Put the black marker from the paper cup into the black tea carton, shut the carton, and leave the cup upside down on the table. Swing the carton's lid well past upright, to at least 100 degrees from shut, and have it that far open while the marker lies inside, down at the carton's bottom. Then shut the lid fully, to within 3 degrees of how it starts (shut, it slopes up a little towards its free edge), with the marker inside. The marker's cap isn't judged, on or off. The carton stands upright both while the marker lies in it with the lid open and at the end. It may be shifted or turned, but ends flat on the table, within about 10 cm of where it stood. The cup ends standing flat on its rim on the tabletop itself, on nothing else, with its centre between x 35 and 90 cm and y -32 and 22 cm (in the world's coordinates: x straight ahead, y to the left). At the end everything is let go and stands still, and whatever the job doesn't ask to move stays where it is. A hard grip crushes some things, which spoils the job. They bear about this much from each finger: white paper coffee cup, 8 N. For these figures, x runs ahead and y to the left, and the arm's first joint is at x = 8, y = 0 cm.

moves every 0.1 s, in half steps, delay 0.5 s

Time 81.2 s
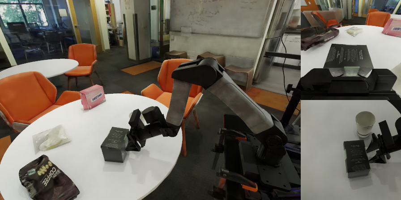C529 R470639383410543509510498600044

R594510499498492499522
R582508500498492499510
R574510519499488502500
R569508536498484506500
R567510539498484506500
R561516545498482506500
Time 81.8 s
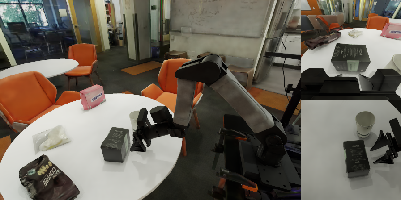C529 R478636382408537508508498600063

R553520543496476507500
R546524545496476507500
R545530552496476507500
R546538548493474508500
R546540542493476508500
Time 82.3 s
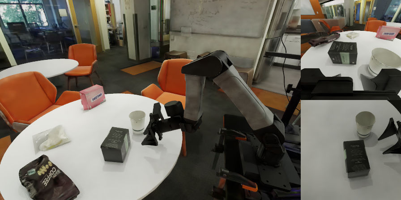C529 R489633391405532505505498600067

R546536545495476509500
R546536545494474510500
R544534544494476510500
R544536546494476510500
R539538544492476512500
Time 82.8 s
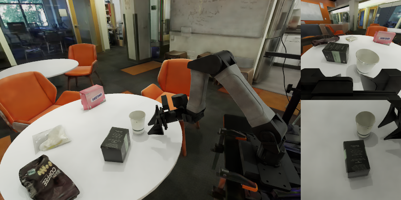C529 R495631406403523497496497600067

R534538537494478513500
R515544513494480510500
R496552489491482508500
R487556478489486504500
R495556475484490500500
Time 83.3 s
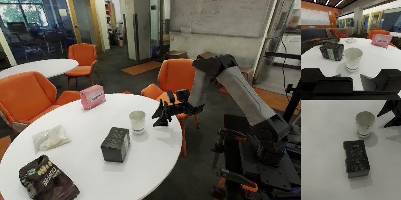C529 R500631421402515486485497599067

R493552468484492497500
R493550468486492498500
R494550471489494498500
R495554469487494497500
R496556470485496495500
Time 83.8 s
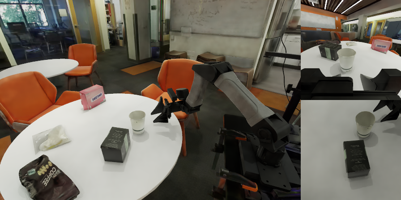C529 R499632429403507479478491597067

R497554473487496497500
R498552475487496497500
R504552477487498494500
R508552478487498494500
R510550479490498494500
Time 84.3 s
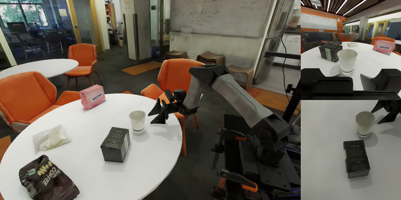C529 R495633428403505475475492596067

R511550481490500494500
R513550479490500494500
R513550479490498494500
R510544482490498494500
R508528488493500496500
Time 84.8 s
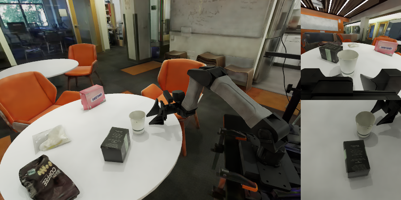C529 R493633427403504474474492596067

R504508495
hold
hold
hold
R487508494500498500508
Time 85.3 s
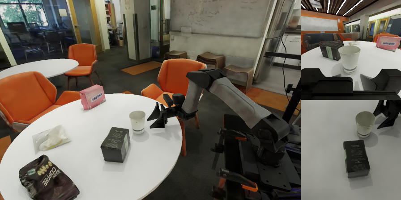C529 R495639424404506474474499597067

R472516486499498502508
R461520484499498502505
R458522482
R460516492
R460508500
R462502504500506500500
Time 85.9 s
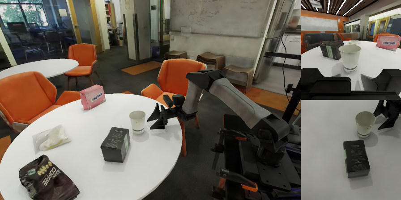C529 R493640424404505473473496596075

R462502504500506500500
R465502504500506500500
R469504502500506500500
R473504503500506500500
R482504506498506499500
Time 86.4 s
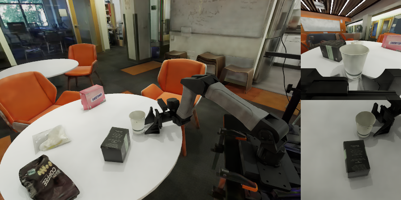C529 R485643419405504470470498595075

R483502507
R483502507
R480502504
R479504503
R485506503
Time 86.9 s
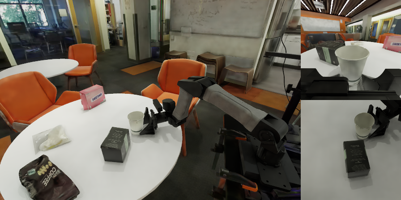C529 R480643418405504470470497595075

R490508505
R496508507
R496508507
R496506507
R496504507
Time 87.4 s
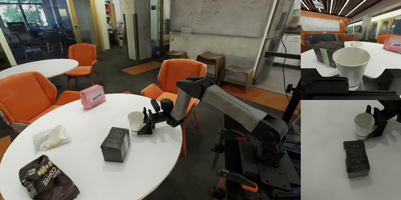C529 R477642418405504470470497595075

R498504506
R499502504
hold
hold
hold
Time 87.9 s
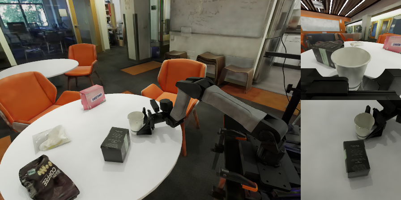C529 R476643418404504471471497596075

hold
R501500498500500500492
R501500498500500500492
hold
hold
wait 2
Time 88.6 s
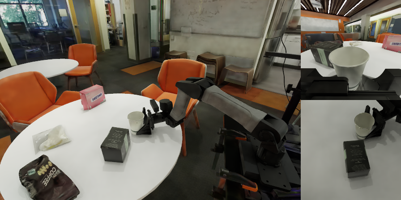C529 R476643418404505472472498596071

hold
hold
hold
R501502498500500500507
R501500498500500500507
R501500498500500500505
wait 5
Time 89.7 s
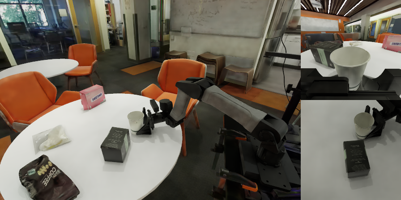C529 R476643418404505472472498596074

hold
hold
R499500502500500500491
R499500502500500500491
hold
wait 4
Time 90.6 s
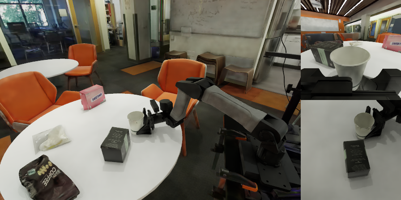C529 R476643418404505472472498596067

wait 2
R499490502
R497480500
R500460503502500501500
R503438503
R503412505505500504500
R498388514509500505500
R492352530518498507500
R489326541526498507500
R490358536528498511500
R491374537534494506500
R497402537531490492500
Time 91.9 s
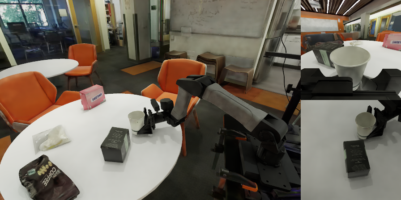C529 R478639417404507473473502596067

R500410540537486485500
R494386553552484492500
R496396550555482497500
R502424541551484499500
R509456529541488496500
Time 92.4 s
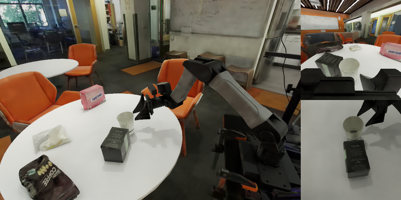C529 R476622419405514471471503596064

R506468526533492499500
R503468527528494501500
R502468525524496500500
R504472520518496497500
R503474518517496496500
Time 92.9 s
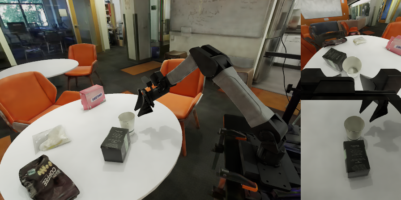C529 R481617420415536462461504592064

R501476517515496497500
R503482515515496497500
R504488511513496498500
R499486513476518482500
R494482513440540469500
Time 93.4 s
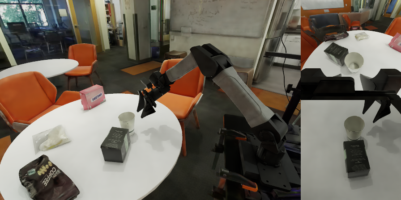C529 R484618420419544461458503591064

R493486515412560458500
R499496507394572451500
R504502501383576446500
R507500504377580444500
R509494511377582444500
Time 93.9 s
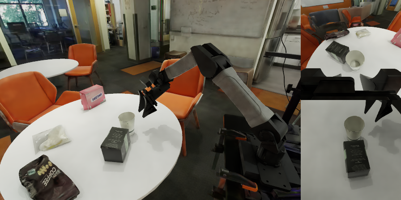C529 R485617420422548461461511591064

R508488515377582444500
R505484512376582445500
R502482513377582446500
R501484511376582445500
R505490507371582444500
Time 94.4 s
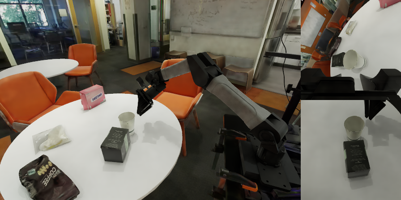C529 R482617419422549462511571570064

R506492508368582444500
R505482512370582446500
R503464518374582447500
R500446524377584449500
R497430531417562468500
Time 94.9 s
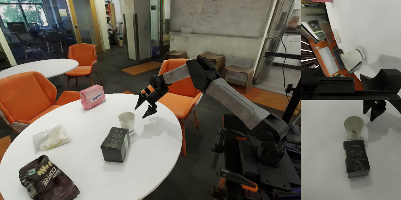C529 R481616420422552465560578482064

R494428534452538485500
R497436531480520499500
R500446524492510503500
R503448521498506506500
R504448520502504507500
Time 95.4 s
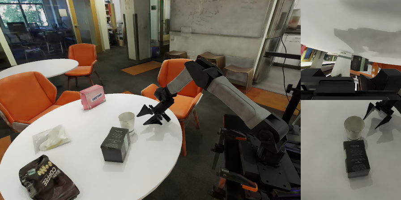C529 R482623419425554463554518418064

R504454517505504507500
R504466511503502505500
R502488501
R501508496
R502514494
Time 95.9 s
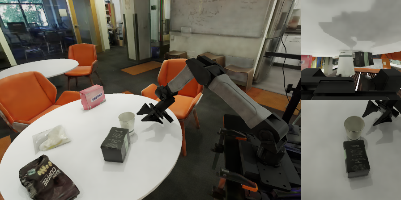C529 R481620421424554463544501410064

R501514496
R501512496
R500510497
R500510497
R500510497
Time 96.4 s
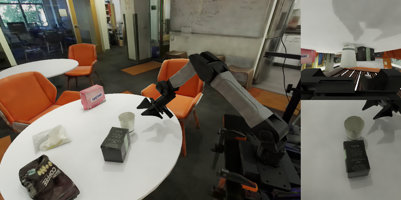C529 R481613424422552465543504410064

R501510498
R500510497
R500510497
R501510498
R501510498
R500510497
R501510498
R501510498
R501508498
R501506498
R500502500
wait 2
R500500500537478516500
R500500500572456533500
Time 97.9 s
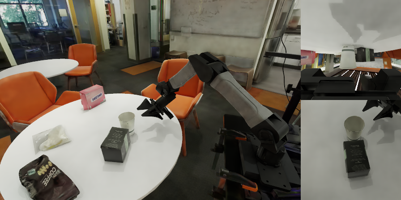C529 R481615424422552465543503410064

R497496503603438547500
R498486506619428555500
R498482506628424560500
R498486506632422564500
R500494506632422561500
R499498504630420560500
R496502502629420559500
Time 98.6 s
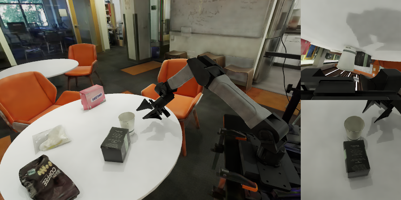C529 R482616422423552464557533425064

R492502501632420559500
R490500499632420559500
R492486503633420560500
R491464508635420561500
R486442517637420565500
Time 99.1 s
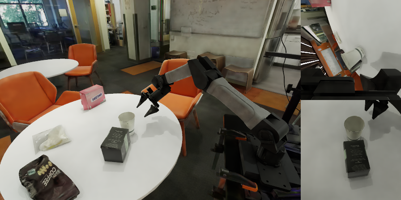C529 R484614422420549465552585502064

R483436520638420567500
R481440518638418567500
R510462516595446546511
R537482516555472529511
R541486517527490515500
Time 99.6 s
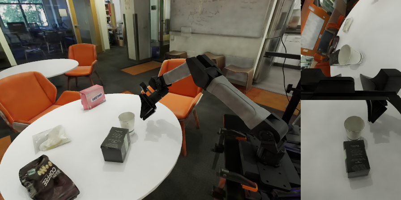C529 R486623419422549462503565576064

R539496513510500516500
R532502512502506523500
R524496500496506520500
R508506491489508525500
R491520492488512532500
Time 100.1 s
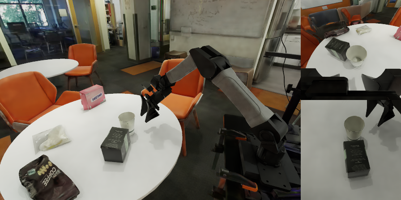C529 R490625418423549460460511591075

R496514486482508521500
R504542474466510515500
R496552486470512519500
R499544486470512514500
R494528482467508511500
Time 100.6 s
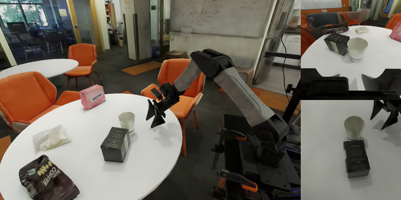C529 R494633421415539466462498593075

R481502491476506516500
R474488499481504516500
R481492494478502507500
R480488499482500506500
R475478502489500506500
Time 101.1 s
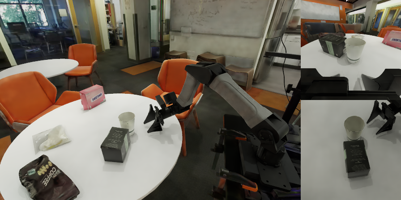C529 R490642420407521471469494595075

R470474504493500508500
R469474502495500506500
R467478501496500505500
R468480504498502506500
R471482506500502506500
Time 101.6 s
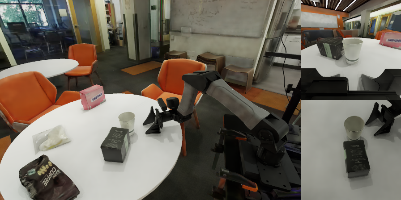C529 R488643421404511474474497596075

R478484507
R482486506
R483486507
R483484507
R483484507
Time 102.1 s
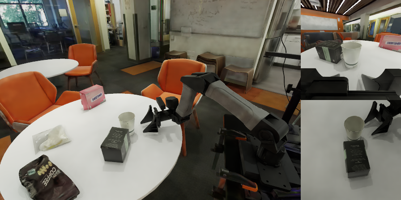C529 R485641421404507474474497597075

R486486504
R490490502
R496494502
R499496502
R500496503
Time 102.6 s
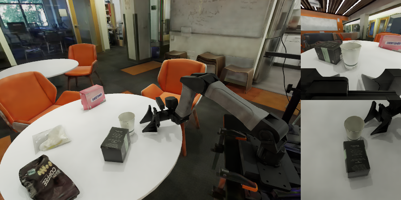C529 R484641421403506475474498597075

hold
hold
hold
hold
hold
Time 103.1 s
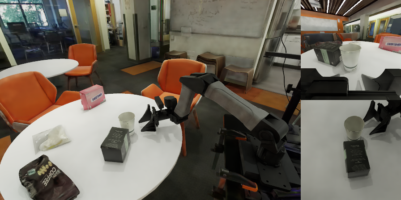C529 R482640421403505474474498597075

R481504497
R464512493
R454518486
R454532476
R462534477493502496500
R469530484493502496500
R474522488493504496500
R474518491493504496500
R475518489494502495500
R476520488494502495500
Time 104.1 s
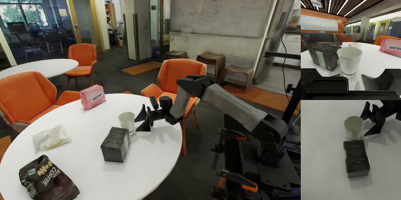C529 R474639420404504474473494596075

R481520486
R482522487
R486522488495500496500
R488522490495500496500
R488522490495500496500
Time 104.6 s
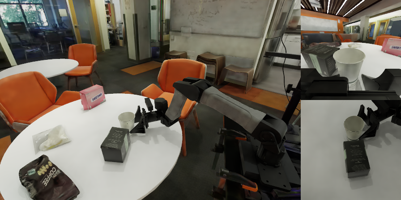C529 R468640419403504474474495597075

R488522487495500496500
R492522488495500496500
R498522490495500496500
R502522491494500495500
R504522493494500495500
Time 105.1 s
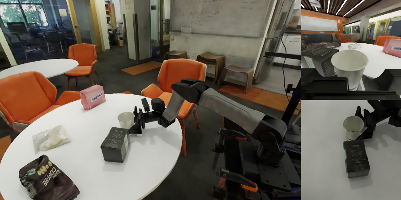C529 R464640418403504475474495597075

R504522493495500496500
R504520493
R504518493
R502512494
R500504497
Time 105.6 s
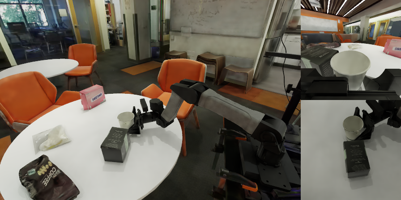C529 R462640417403504474474495597075

hold
hold
hold
hold
R500500500500500500492
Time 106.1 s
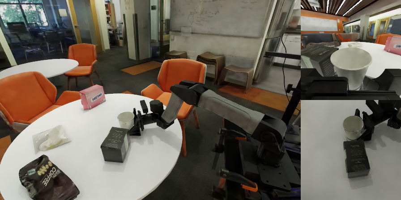C529 R462642416403505475474497597075

R500500500500500500492
hold
hold
hold
hold
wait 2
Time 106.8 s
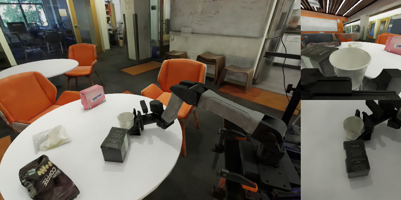C529 R462643416403505474474497597069

hold
R500490500
R500480500
R509466505
R518454507500502500500
R535450515
R547446528500500500500
R555446534503496503500
R557444538506494505500
R549444532508492507500
R537444519510488506500
R529444509510486506500
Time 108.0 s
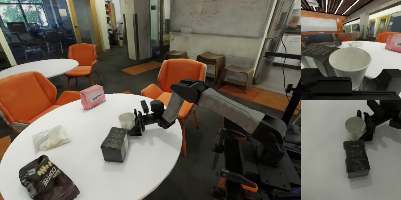C529 R465642414403507475475501597069

R526444509512486508500
R526444512511488509500
R527446515511490509500
R527448515511490509500
R525448514511492509500
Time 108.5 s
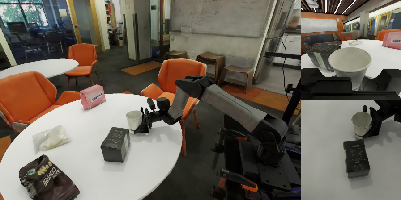C529 R474642418404508473473504596069

R518448513511494509500
R512448516509496508500
R508446518512496508500
R508446518512496508500
R507446519512498508500
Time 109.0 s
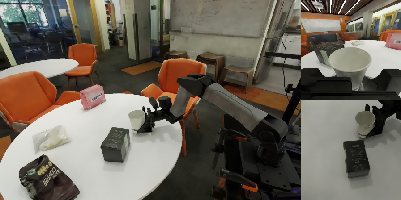C529 R477641418406507467468504595069

R507446519511498509500
R504454520509500508500
R504472511506500505500
R502492501
R501504493
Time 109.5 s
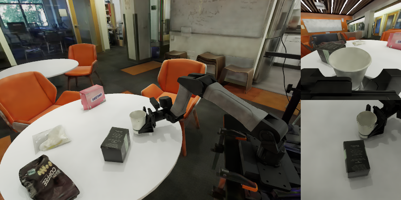C529 R479640417406507465466503594069

R500506494
R500504497
R498504499
R498504499
R498504499
